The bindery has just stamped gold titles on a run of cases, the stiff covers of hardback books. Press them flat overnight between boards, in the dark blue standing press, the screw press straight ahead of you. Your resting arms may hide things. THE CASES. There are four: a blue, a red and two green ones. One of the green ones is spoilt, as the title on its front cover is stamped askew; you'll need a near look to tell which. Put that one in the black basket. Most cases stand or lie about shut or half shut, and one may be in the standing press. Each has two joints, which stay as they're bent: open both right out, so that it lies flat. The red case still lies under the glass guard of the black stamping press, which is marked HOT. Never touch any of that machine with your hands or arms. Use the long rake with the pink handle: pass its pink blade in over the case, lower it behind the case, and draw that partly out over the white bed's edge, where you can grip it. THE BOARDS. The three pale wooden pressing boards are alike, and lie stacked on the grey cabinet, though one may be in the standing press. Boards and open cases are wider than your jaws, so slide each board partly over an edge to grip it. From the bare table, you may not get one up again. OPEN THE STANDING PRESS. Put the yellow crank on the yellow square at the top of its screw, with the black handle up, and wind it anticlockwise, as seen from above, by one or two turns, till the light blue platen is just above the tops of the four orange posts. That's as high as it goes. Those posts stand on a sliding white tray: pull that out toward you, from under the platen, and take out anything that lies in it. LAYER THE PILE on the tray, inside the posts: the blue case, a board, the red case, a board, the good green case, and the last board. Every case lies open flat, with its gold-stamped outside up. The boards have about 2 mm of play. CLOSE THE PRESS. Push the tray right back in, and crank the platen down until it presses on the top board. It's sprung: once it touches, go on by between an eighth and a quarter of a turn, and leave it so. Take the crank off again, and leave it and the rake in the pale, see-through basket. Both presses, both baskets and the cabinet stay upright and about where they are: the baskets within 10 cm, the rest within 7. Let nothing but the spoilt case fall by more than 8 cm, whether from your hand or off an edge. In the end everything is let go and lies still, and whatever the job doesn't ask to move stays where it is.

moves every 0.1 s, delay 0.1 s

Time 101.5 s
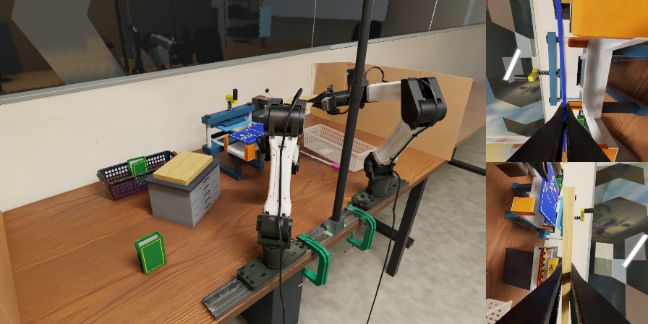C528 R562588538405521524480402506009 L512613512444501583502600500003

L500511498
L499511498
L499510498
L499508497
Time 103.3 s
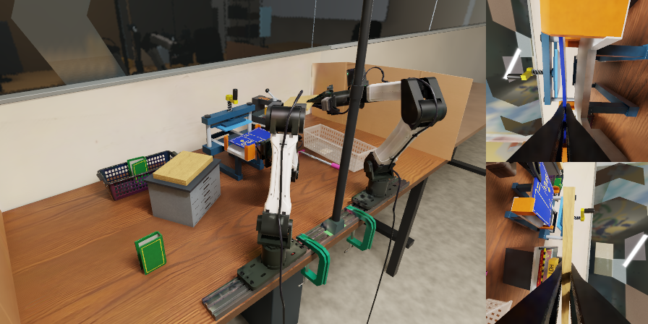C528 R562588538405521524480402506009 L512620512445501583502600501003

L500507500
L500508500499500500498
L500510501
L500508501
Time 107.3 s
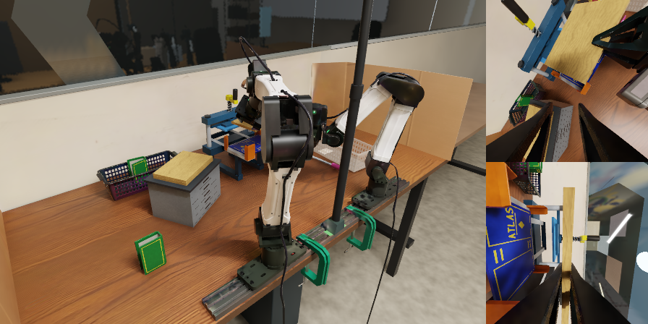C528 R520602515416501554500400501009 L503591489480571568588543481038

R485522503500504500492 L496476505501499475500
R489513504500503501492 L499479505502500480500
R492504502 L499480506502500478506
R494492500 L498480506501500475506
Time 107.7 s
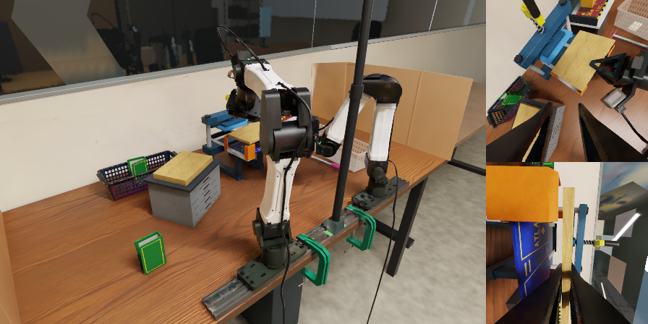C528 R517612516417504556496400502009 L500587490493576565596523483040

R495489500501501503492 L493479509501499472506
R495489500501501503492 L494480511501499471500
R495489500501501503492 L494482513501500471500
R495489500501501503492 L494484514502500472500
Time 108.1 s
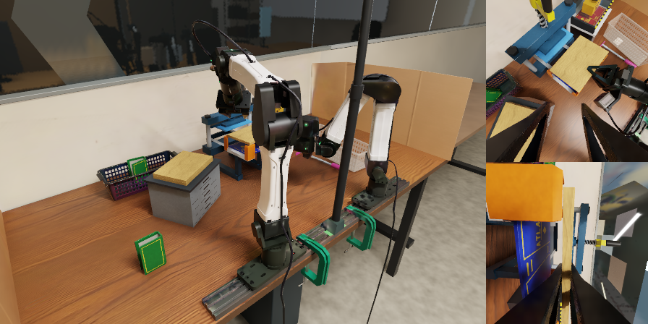C528 R517612516417504556496400502009 L495585492511579560599496487047

R496491499 L498485511503500479500
R497496498 L499486510504500484500
R498498499 L500485508504500489500
L497487507503499491500
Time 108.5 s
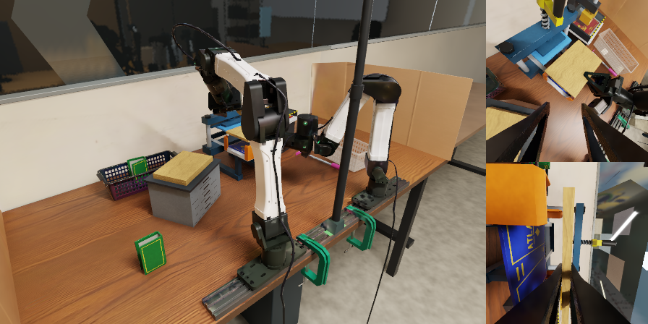C528 R515610516418502557498400501009 L492584496526576560597476489047

L496490505502499492500
L495491505502499492500
L495491505502499493500
L496491505502499493500
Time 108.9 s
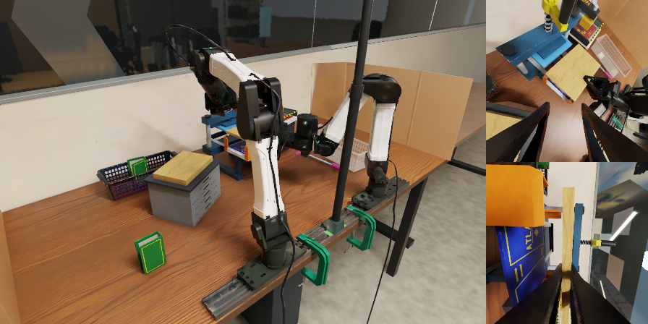C528 R515609516418502557499400501009 L490584498530574560595470490047

L497491503502499494500
L499490501502499495500
L501490500502500497500
L501490500503500498500
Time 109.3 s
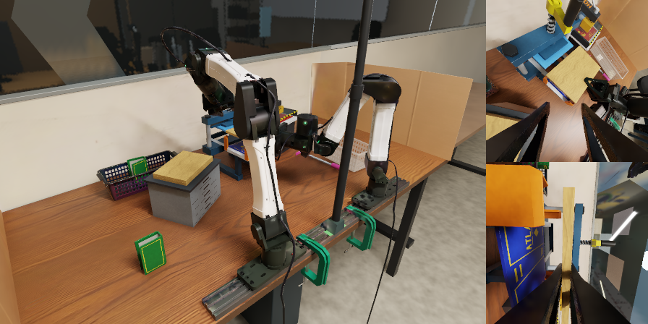C528 R515609516418502557499400501009 L489585499532573560594467491047

L501490500503500498500
L501491499502500498500
L501492500
L501495500
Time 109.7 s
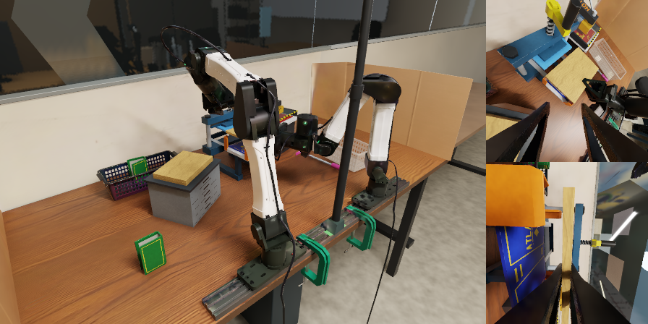C528 R515609516418502557499400501009 L489583499533572561593466490047

hold
hold
hold
hold
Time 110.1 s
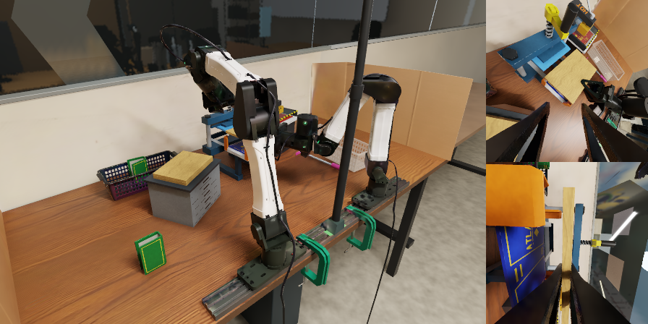C528 R515609516418502557499400501009 L489582499533571562593465490047

R500503498
R501506497
R501507496499500501492
R502505497
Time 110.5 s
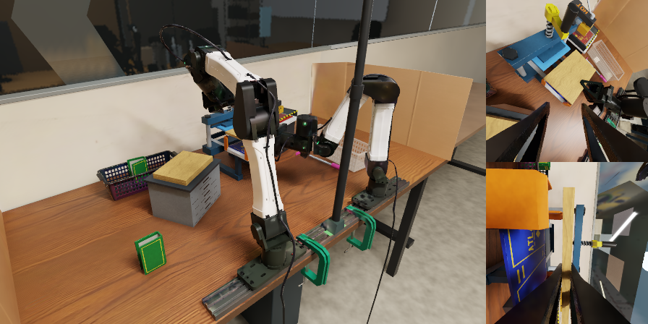C528 R515610515418501556499400501009 L489582499534571561593465490047

R503505499
R504504500
R504504500
R504504500
R504504500
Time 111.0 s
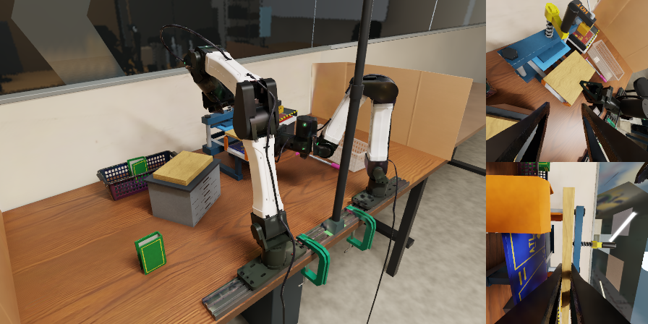C528 R514610515417501556499400501009 L489582499534571561593465490047

R503505499
R503506499
R503506499
R503505500
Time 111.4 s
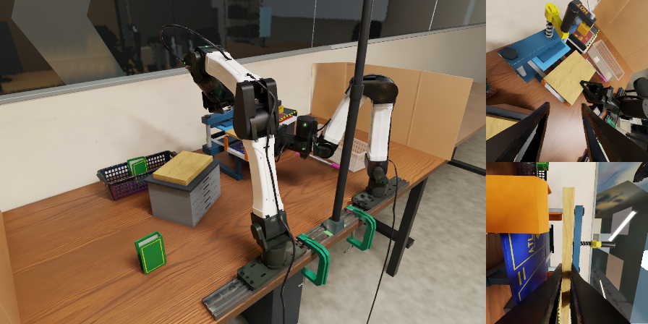C528 R515610515418501557500400501009 L489582499534571561593465490047

R502503500
hold
hold
hold
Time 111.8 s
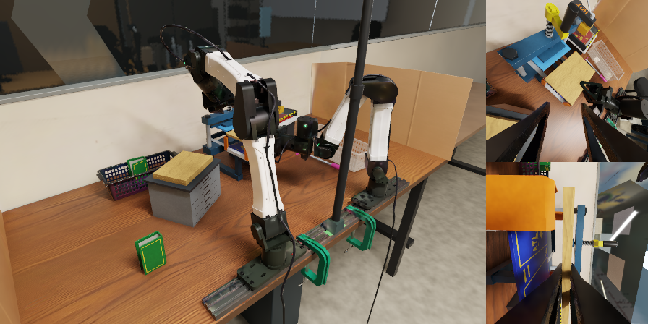C528 R515611515418502557499400502009 L489582499534571561593465490047

hold
R501500501501501500492
R501501502
R501501502
R500502501
hold
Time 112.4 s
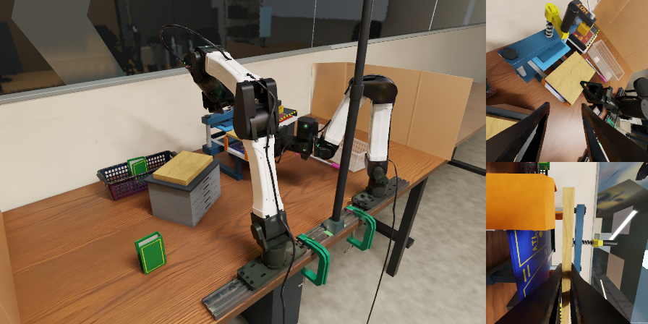C528 R515611515418501557500400502009 L489582499534571561593465490047

hold
R500504501
R500506501
R500508501
R501509501
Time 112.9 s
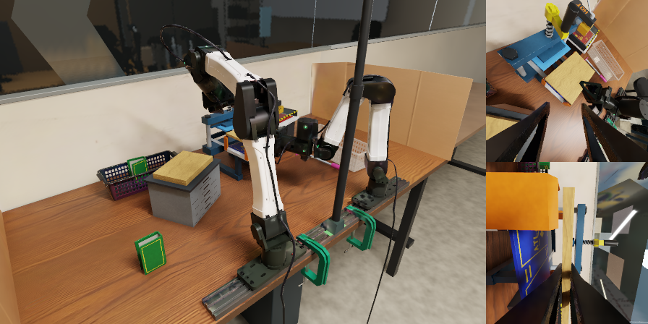C528 R515612515418501557500400502009 L489582499533571561593465490047

R501509501
R500509501
R500507501
R500504501
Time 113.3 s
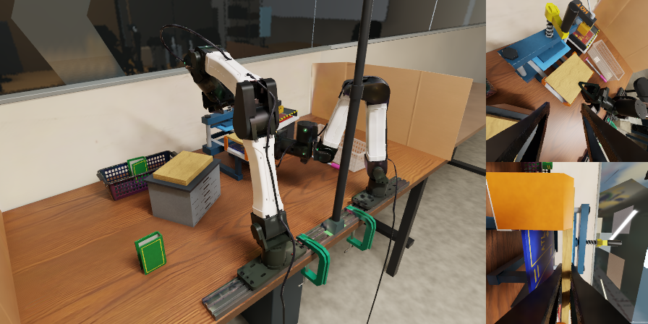C528 R515615515418501557500400502009 L489582499533572561593465490047

R501501500
R501500501
hold
R500504501500500497492
R500507501499500496492
R500510501498500495492
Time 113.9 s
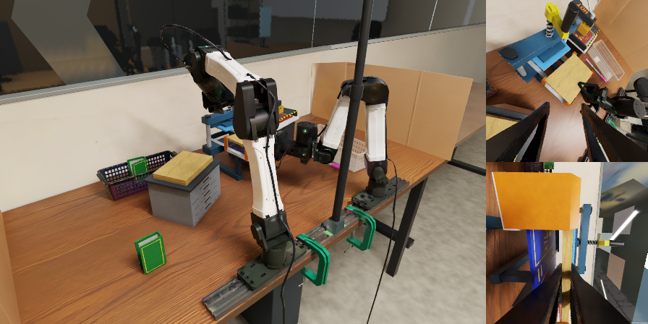C528 R516617515418502558498400502009 L489582499533572561593465490047

R501508501498500496492
R500507502497500497492
R500504502498500498492
R500503502496501499492
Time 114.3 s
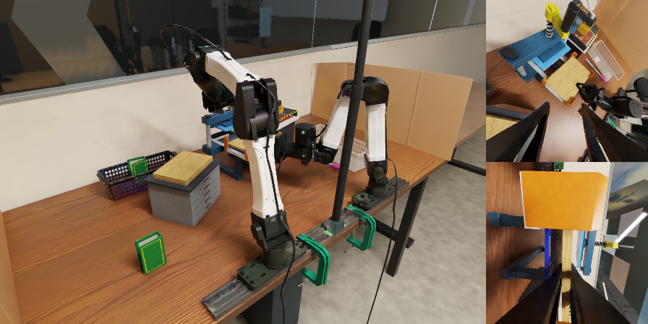C528 R516620515419508557492400503009 L489582499533572561593465490047

R499502501495501500492
R499500502495501501492
R499498502497501500492
R499498502
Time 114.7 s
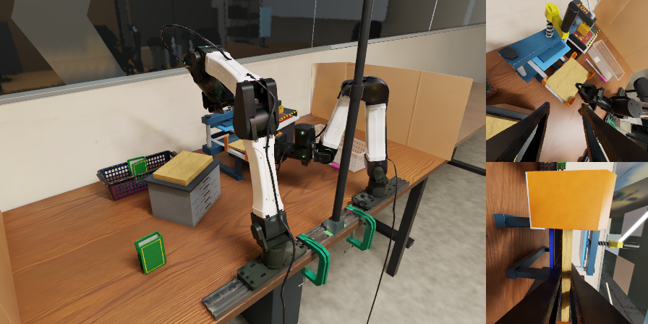C528 R516622515419510557492401506009 L489582499533572561593465490047

R499498502
R499498502
R499498502
R499499502
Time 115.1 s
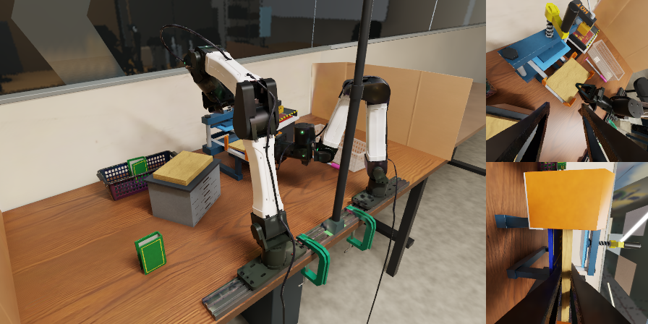C528 R516621515419511557492401508009 L489582499533572561593465490047

R499499502
hold
hold
R501498502500501501514
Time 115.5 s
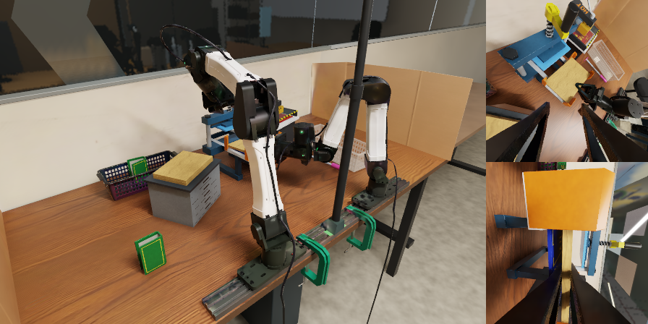C528 R516621515419512558491401508009 L489582499533572561593465490047

R502497504500502501511
R511497495500502501508
R521500486
R530503481500502498500
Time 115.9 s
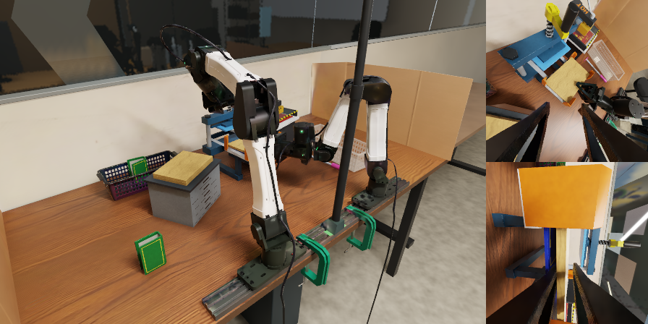C528 R517621515420511559491401508019 L489582499533572561593465490047

R532505477500501497500
R535504481497505498500
R537502485494508500500
R538502496489514502500
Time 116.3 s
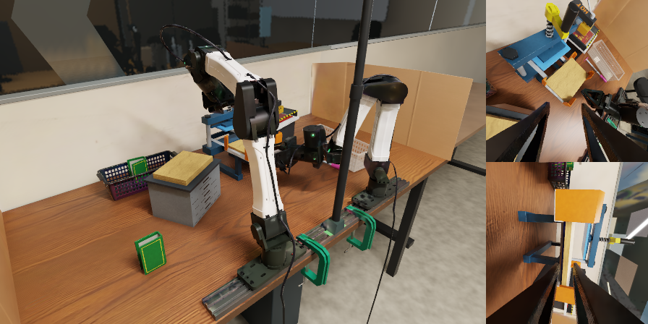C528 R526623508422517560485401508019 L489582499533572561593465490047

R539504506486518504500
R539504511484521507500
R538505511482522509500
R536505511481522510500
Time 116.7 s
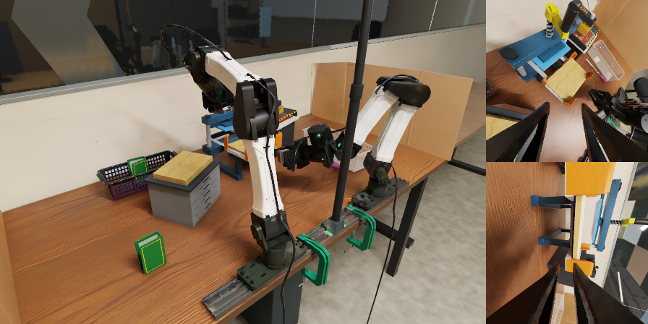C528 R538625508434528570483404522019 L489582499533572561593465490047

R534502511481522512500
R528497509481522515500
R523493508480521517500
R519493507479521518500
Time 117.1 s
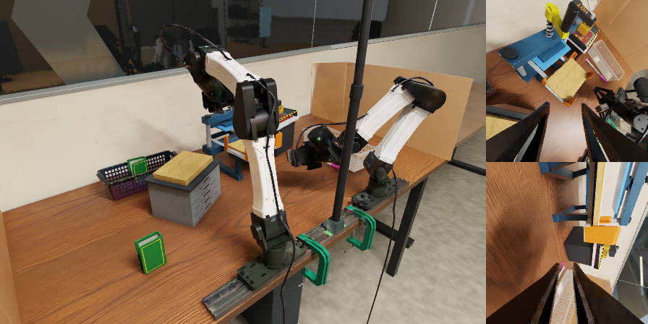C528 R552631511451542576487410541019 L489582499533572561593465490047

R518495506478521518500
R519497508479523518505
R519499507479523517505
R518500507479523517500
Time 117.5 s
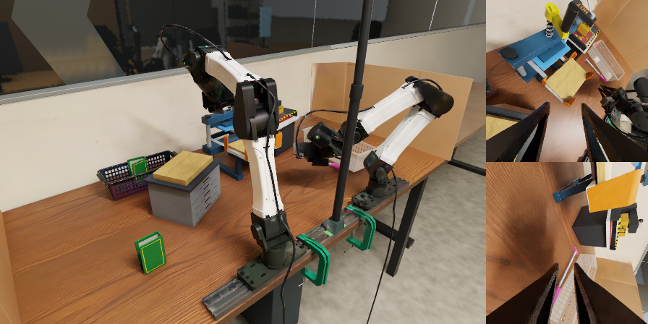C528 R562632513467555577502419558023 L489582499533572561593465490047

R518501507479523516500
R518502506479522515500
R517503505480522514500
R517504505480521513500
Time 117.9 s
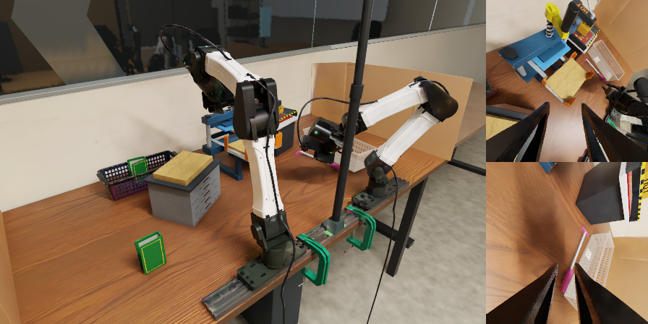C528 R572634516482567572523432569024 L489582499533572561593465490047

R517505505480521512500
R517505505480520512500
R516505504480519511500
R514504505481519511500
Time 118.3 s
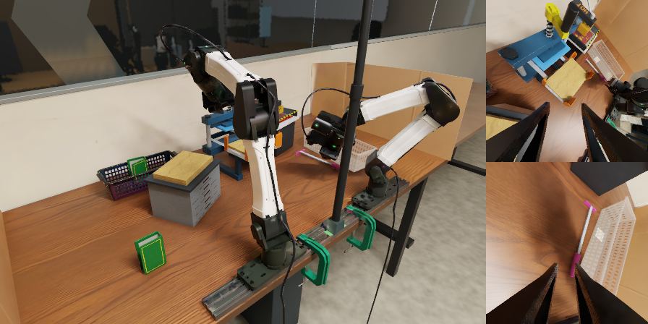C528 R582636519495579561545447572024 L489582499533572561593465490047

R511503507482518512500
R511506513484517512505
R513509518485516511505
R511514519489509508500
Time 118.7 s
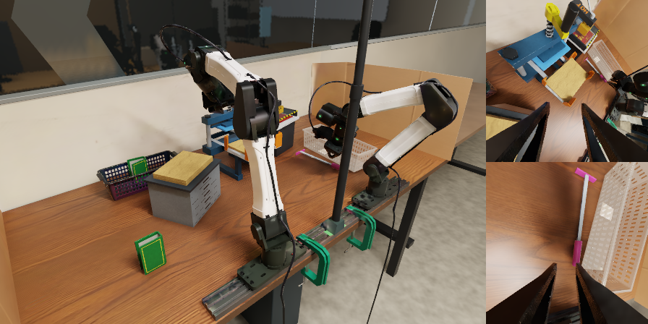C528 R591638523502588547566464566027 L489582499533572561593465490047

R505513519494502507500
R502513516497498505500
R501512508497497502500
R503515503496496500500
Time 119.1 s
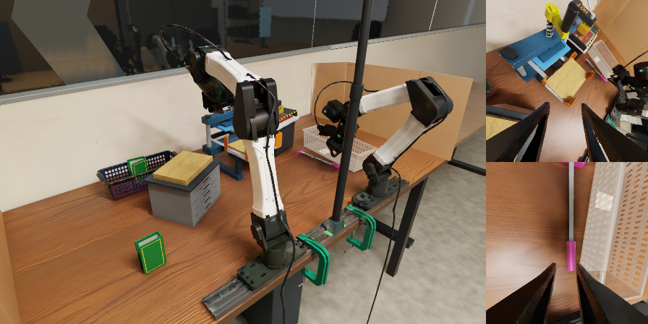C528 R595640530501591542574471561028 L489582499533572561593465490047

R504516502496497500500
R506517502497498499500
R506517500497498499500
R505516499497498499500
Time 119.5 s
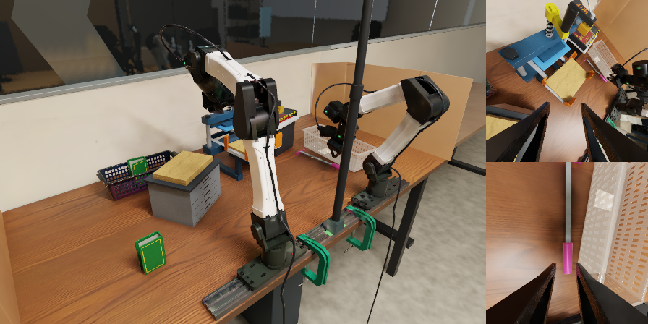C528 R597642532502591541573471561028 L489582499533572561593465490047

R505515499497498499500
R505515500497498499500
R505515499497498500500
R503513498497498500500
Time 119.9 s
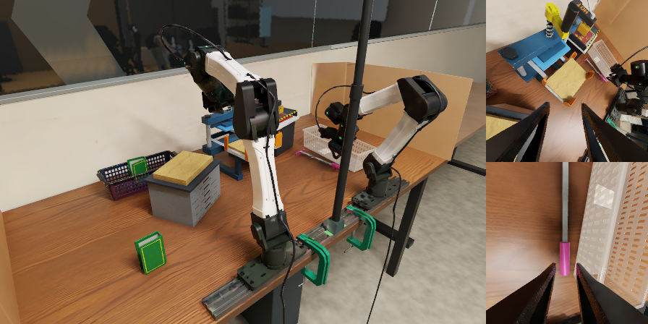C528 R599644533504591541573469561028 L489582499533572561593465490047

R501511496497498500500
R499510497497498501500
R499509497498498501500
R499509497498499501500
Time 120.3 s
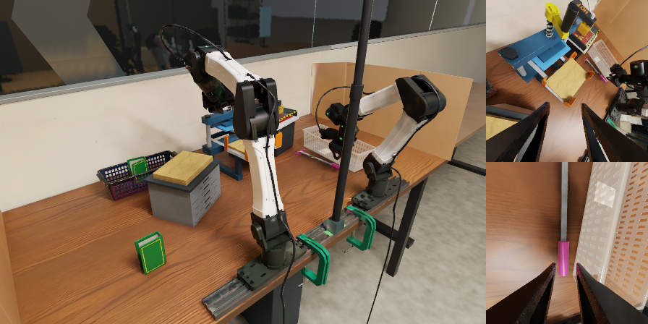C528 R599645533504591540572469562028 L489582499533572561593465490047

R499509497
R500508496
R500505497
R499502499
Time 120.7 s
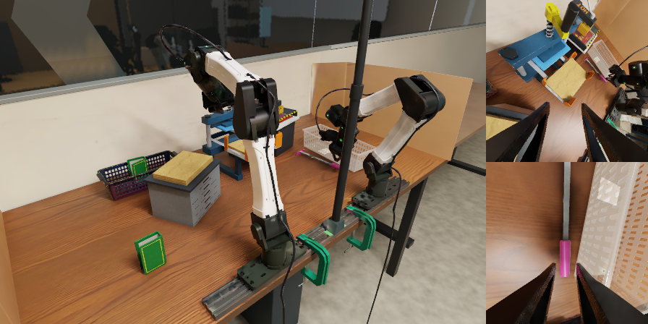C528 R600647532504592539572470563028 L489582499533572561593465490047

hold
hold
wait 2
R498505504501499502500
R496510509502499503500
